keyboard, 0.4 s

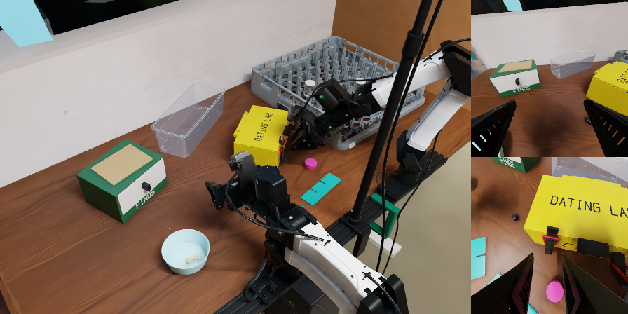R 176 775 951, -71 70 8, 10 -2 99, 37. L -29 722 750, -62 16 77, 78 6 62, 96. Camera 881, 0 66 75, 100 0 0

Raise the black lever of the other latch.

R> a19 f11 s3 e4 j6 x1
